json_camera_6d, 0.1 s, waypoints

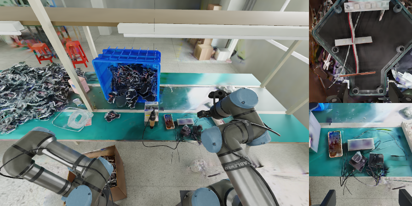R 307 80 715, -1 31 95, 100 0 1, 88. L -597 670 1107, -2 70 71, 99 -10 12, 61. Camera 967, 1 -70 -71
{"right": {"position": [0.307, 0.080, 0.715], "rotation": [-0.003, -0.952, 0.305, 1.000, 0.000, 0.011], "gripper": 0.088}, "left": {"position": [-0.597, 0.670, 1.107], "rotation": [-0.161, -0.705, 0.690, 0.987, -0.103, 0.124], "gripper": 0.061}}

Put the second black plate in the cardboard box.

{"right": {"position": [0.307, 0.080, 0.715], "rotation": [-0.003, -0.952, 0.305, 1.000, 0.000, 0.011], "gripper": 0.088}, "left": {"position": [-0.595, 0.635, 1.074], "rotation": [-0.163, -0.705, 0.690, 0.987, -0.105, 0.125], "gripper": 0.072}}
